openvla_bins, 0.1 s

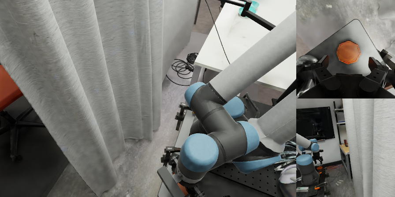R 118 289 624, 2 61 79, -52 -67 53, 80. Camera 734, 0 -62 -78

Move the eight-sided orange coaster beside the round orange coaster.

129 131 131 128 128 128 243
